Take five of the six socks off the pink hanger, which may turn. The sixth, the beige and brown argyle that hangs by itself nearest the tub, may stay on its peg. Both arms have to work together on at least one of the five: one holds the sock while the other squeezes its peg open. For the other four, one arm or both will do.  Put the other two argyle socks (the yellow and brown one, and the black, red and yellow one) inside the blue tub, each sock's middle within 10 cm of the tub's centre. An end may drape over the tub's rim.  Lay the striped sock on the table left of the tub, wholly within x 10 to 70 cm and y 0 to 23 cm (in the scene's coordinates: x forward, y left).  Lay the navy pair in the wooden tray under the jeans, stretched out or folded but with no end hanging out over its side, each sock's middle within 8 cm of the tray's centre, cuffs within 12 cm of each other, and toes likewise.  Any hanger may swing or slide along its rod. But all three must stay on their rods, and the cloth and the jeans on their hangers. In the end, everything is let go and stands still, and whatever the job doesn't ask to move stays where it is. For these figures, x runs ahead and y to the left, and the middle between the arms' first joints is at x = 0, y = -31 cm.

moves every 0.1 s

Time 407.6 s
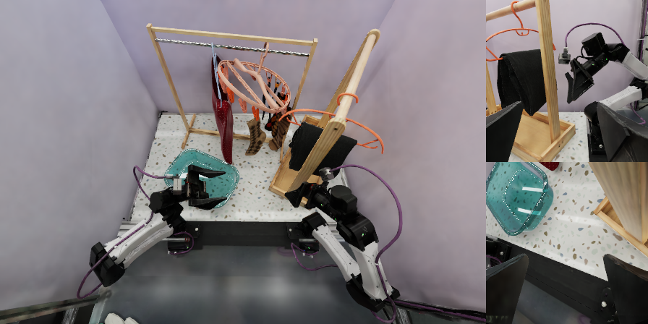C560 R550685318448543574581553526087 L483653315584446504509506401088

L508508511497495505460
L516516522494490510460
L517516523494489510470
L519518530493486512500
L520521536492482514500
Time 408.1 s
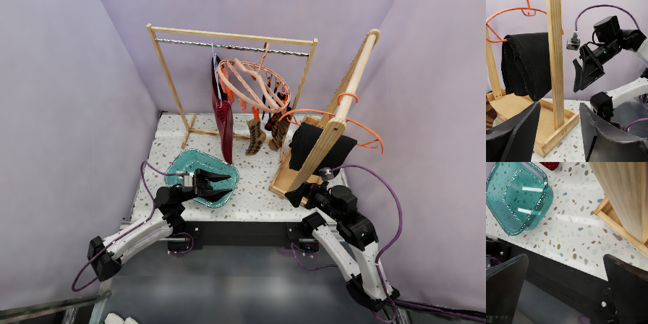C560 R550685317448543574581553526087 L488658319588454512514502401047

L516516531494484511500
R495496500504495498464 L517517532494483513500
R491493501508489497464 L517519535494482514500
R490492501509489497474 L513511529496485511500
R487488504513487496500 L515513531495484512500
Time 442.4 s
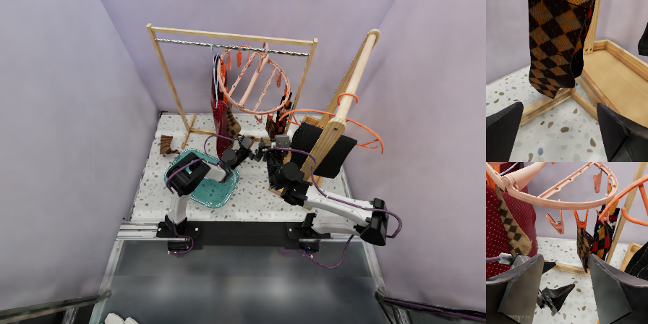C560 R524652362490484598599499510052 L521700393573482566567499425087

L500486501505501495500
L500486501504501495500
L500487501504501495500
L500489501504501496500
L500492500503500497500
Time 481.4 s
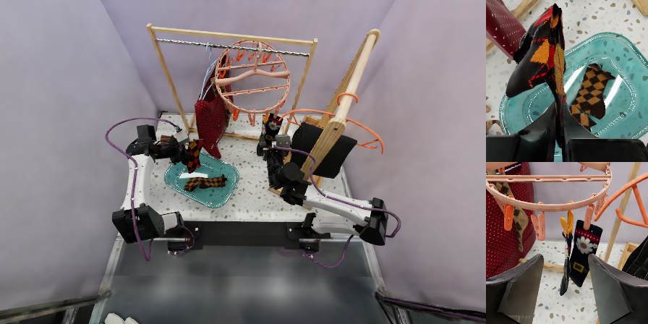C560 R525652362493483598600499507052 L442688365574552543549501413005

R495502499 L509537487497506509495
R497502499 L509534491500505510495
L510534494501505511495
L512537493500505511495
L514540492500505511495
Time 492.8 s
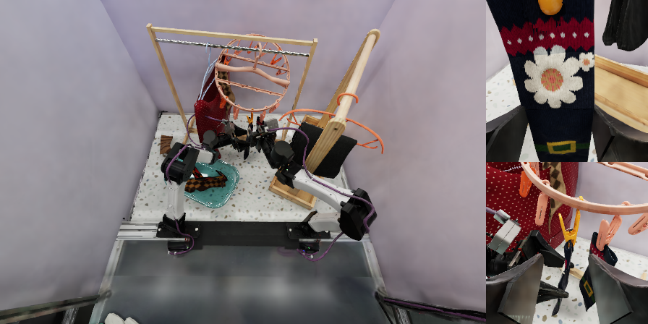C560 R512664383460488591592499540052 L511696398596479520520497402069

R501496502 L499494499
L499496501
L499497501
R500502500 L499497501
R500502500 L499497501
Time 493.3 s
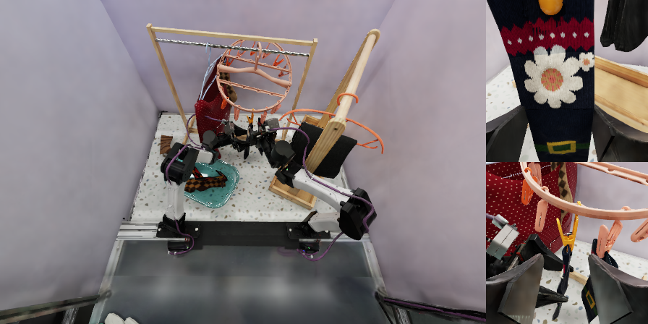C560 R512662383461486591592500540052 L510695397596478520520497402069

R500502500 L499497502
R500502500 L500498502
R500502500 L500498501
R500502500
R500502500
hold
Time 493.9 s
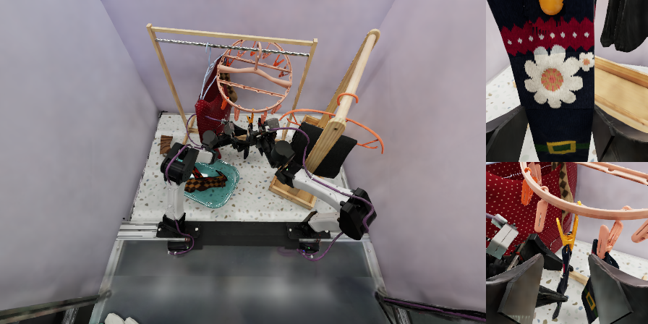C560 R512663383461486591592500540052 L510695397596478520520498402069

hold
hold
hold
hold
R500502500
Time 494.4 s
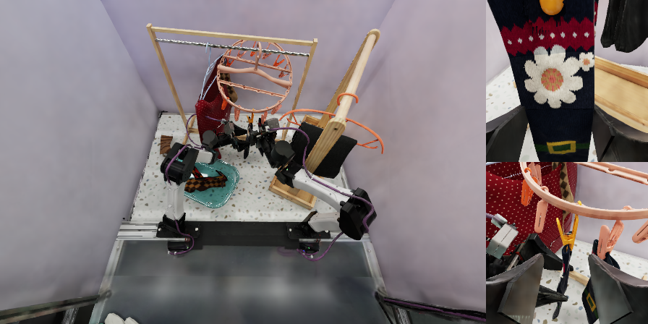C560 R512663383461486591592500540052 L510695398595478520520498402069

hold
hold
hold
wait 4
R496504510
R492507520
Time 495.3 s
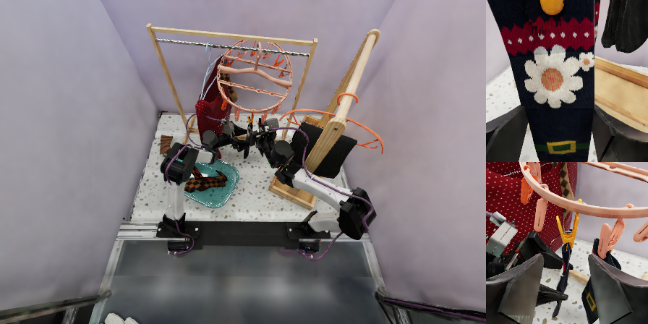C560 R512664385461488591592500539052 L510695398595478520520498402069

R489509528499501501500
R488504529
R491493519503500504500
R492485516504499505500
R492481515505499505500
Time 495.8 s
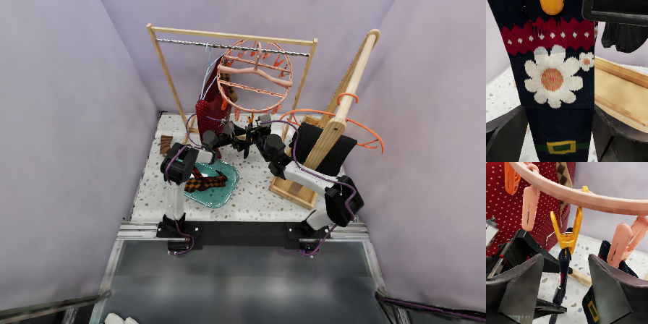C560 R509671394462493592593499538052 L510695398595478520520498402069

R492481516505499504500
R494485512504499503500
R495488509503499503500
R496487508503499503500
R496487509503499503500
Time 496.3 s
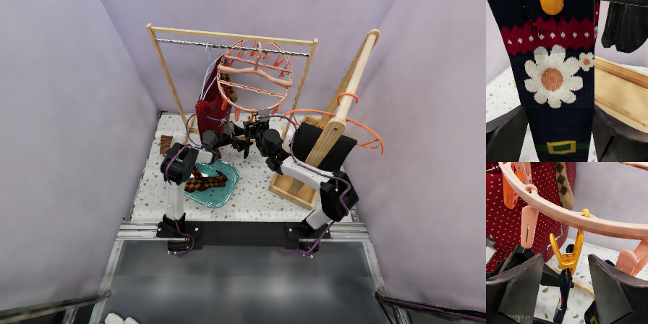C560 R507668399462491592593500538052 L510695398595478520520498402069

R496489509503499502500
R496491509503499502500
R495491509503499502500
R496491506503499502500
R497490503503499502460
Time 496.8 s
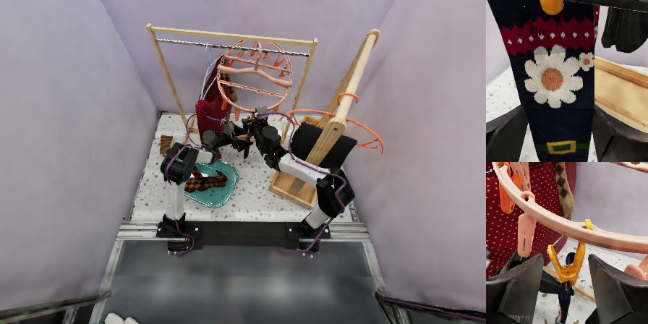C560 R505669402462491592593500538046 L510695398595478520520498402069

R499489501503499502460
R499488500503499502460
R499489500503499501480
R497489499503498501481
R497489499503498501481
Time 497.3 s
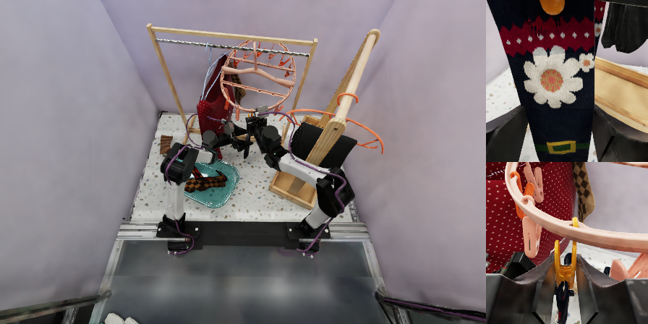C560 R506668402463491592593502538020 L510694398595478520520498402069

R497490499503499500481
R498491499503499500490
R499493500
R500494500
R501495500
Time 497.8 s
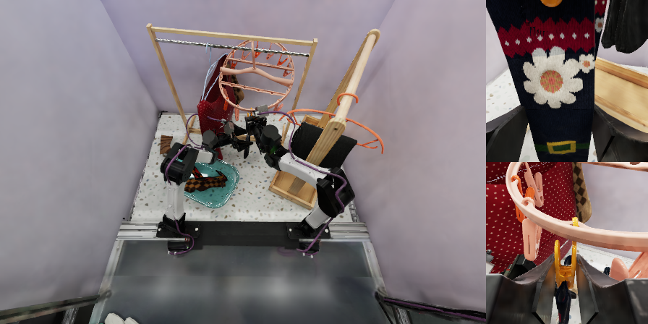C560 R505667402461490592592502539020 L510694398595478520520498402069

R501496500
R501496500
R501496500
R501496500
R501497500
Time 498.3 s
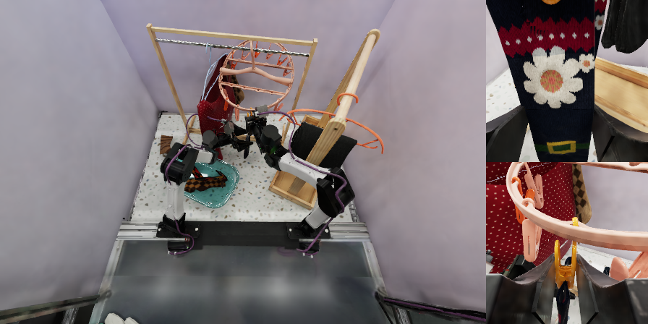C560 R505667402461489592592501539020 L510694398595478520520498402069

R501497500
R500498500
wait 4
L499507498499500503490
L498514496498500506490
L496521493498500509490
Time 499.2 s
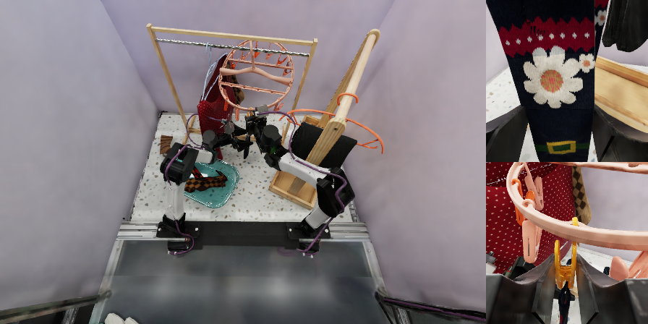C560 R505666402461488591592501539020 L510695398596479521521498402069

L496526490497501511490
R501500500500500501533 L496525490497501509490
R500500500500500501533 L497521492497501507490
R500500500500500500530 L498517494498501505490
R500507499 L498514494498502504490
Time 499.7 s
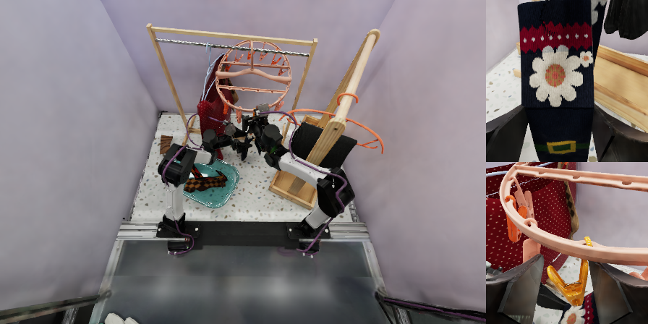C560 R505663402461484591592502539052 L509699397597486522522498402069

R501513499496500498500 L498511494499502503490
R501514500496500497500 L499510493499502502490
R501513500496500498500 L499508494
R500513499496500498500 L499505496
R500512499496500498500 L499502498
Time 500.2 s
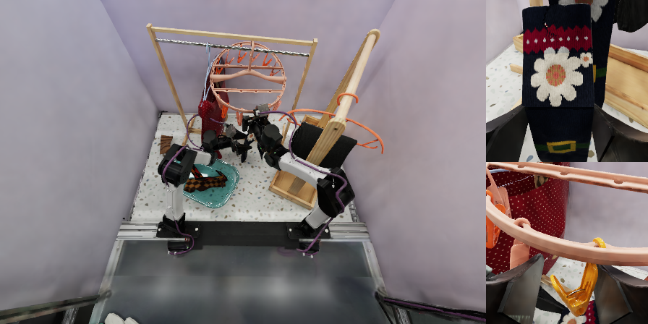C560 R505663402461485591592501539052 L509701396597488521521497402069

R506513485497500498500 L499500500
R512512472
R517510462
R515487459502502502500
R511472461504504503500
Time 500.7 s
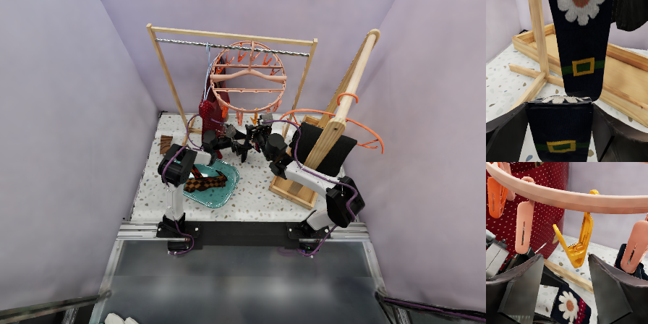C560 R509666392461489591592501539052 L509701395597488520520497402069

R509468466504506502500
R508469471503508500500 L502494495499499505490
R507471477502510499500 L504489489497499510490
R506468480502511498500 L506484483496499515490
R505471487502509499500 L505488486497499513490
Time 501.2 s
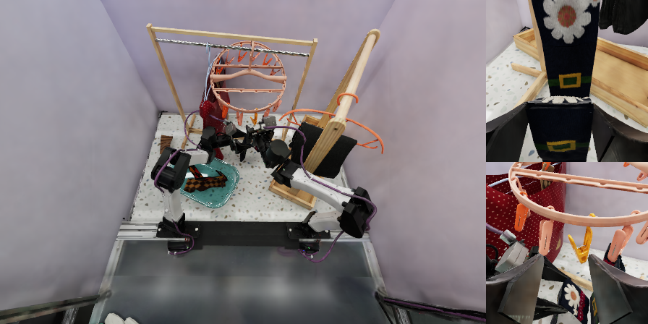C560 R509654380467484593594501533052 L508695393598495521521500402069

R509464484503509500500 L509498484494499515490
R512461481502509500500 L510505486492499517490
R511456475502509500500 L510503485491498520490
R509463480502507500500 L508497487494499515490
R514470478501506499500 L509495487496500516490
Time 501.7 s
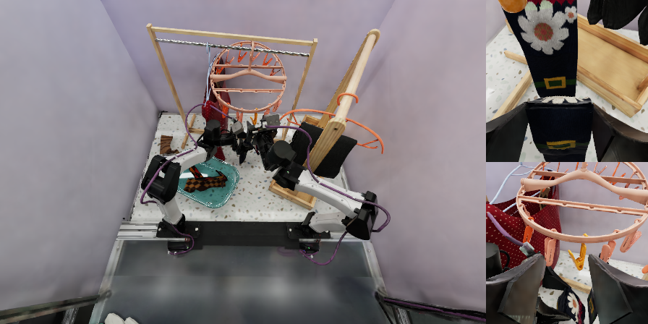C560 R511640373475480595596502526052 L510691387597512522523499403069

R518478475498506497500 L510502488497501517490
R519477468497505497500 L513504487497502520490
R516477473498504498500 L511503488498502516490
R519477473498504498500 L511504489500504515490
R519482473496505497500 L511506491502505515490
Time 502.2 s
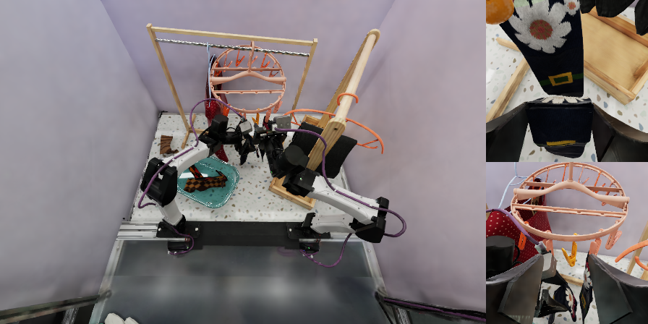C560 R517632362479482596597503522052 L513690384593530520521501402069

R519483467495504496500 L515506492504507517490
R516486474496503496500 L515507493503507514490
R514492486498504496500 L518514493503508518490
R508499497498504496500 L520523492502509522490
R501503501499502495500 L524524491504511526490
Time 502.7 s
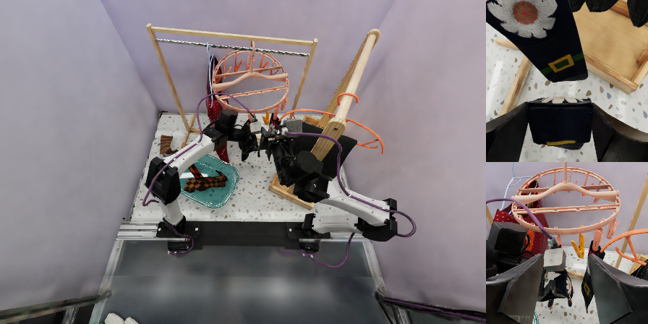C560 R522627354481484597598503519052 L519687382589544516511512401069

R497503501499501496500 L526523488505513528490
R497501501499500497500 L522525486505513529490
R497500501 L520526487506513530490
R498499500 L514528488508515527490
L509528489510517524490
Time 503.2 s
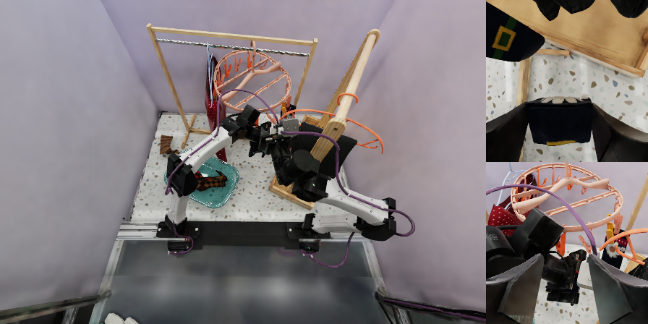C560 R521628354481486597598500519052 L529687379576564510491526404069

L504528491512519520490
L503525494514521516490
L506522496516523513490
L509519496516524510490
L512517497517525509490
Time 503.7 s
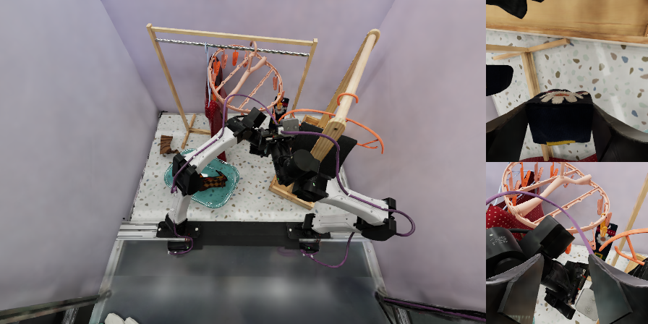C560 R521628354481486597598500519052 L529691378568573506465540415069

L513516497517525509490
L514517497517525509490
L514517497517525509490
L514517497517525509490
L514517498518525509490
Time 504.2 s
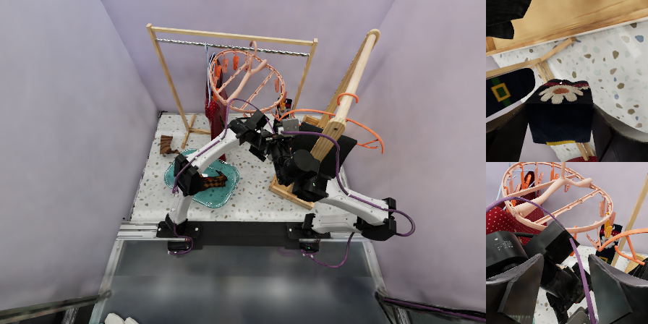C560 R521628354481486597598500519052 L531691377564577505441553439069

L514517498518525509490
L514518497517526509490
L515520497517526509490
L515522496516526509490
L526528498512522502490
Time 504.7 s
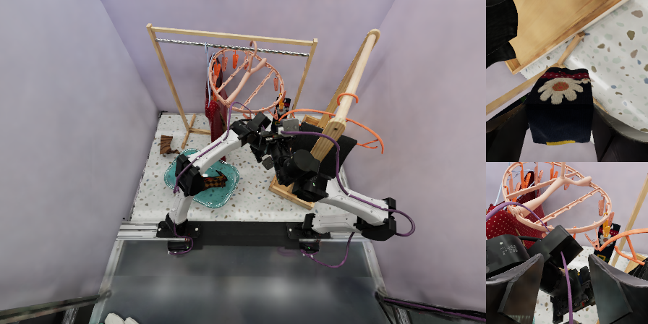C560 R521628354481486597598500519052 L534691377561579505425560470069

L537534500508518495490
L539537501503514492490
L547538502501512488490
L553535502500512485490
L549529500500511485490
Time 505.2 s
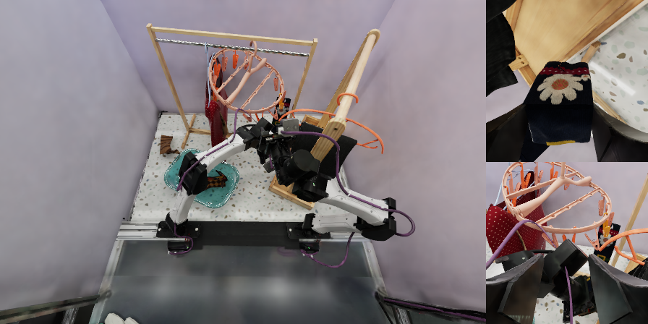C560 R521628354481486597598500519052 L544700380569573502429568484069

L551531500500510484490
L552533500500508485490
L551532500500507485490
L552534502499504486490
L551535503498502487490
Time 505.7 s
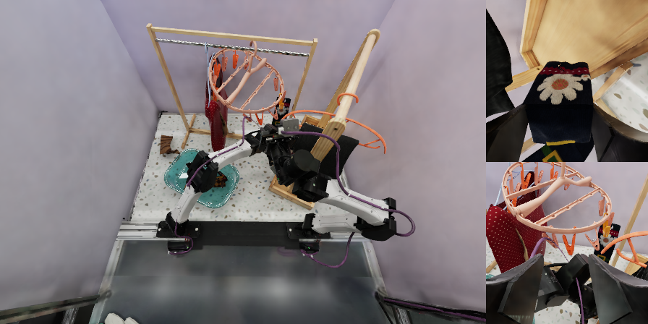C560 R521628354481486597598500519052 L558709383579561501439579490069

L547530503498501488490
L547525505497497490490
L545517507497494491490
L541514507496492492490
L531512504497493495490
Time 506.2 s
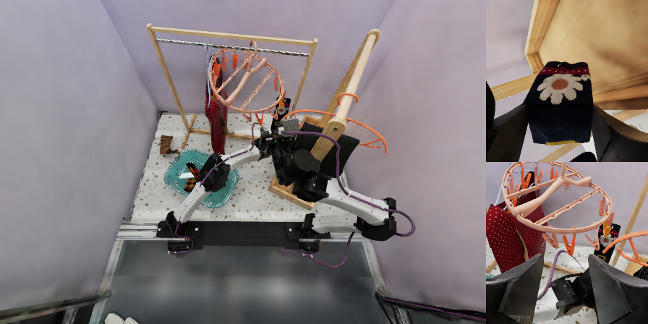C560 R521628354481486597598500519052 L570715387585553504448584486069

L524515503496493497490
L522515504497494497490
L522515505497494498490
L521518502497495498490
L519520500496495499490
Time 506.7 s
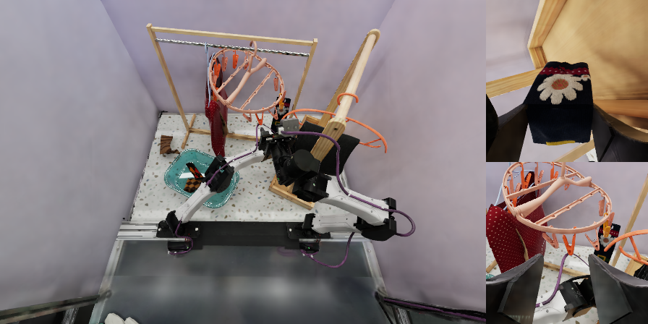C560 R521628354481486597598500519052 L576716390586550510452586482069

L516521497496496500490
L516520498496496500490
L516520497496496500490
L514520496496497501490
L511521494496498502514
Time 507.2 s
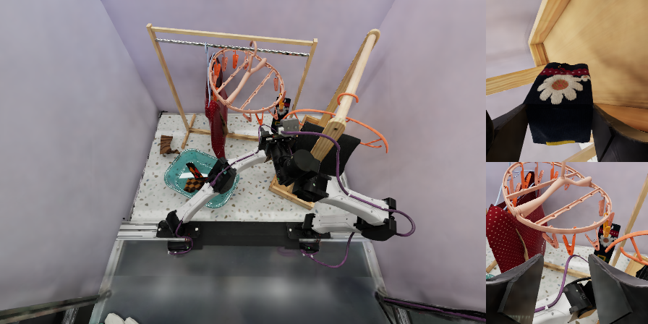C560 R521628354481486597598500519052 L579717392586548513455587479069

L509520492496499502511
L508520492496499502511
L508519492497499501500
L508519492497500501500
L507518492497500502500
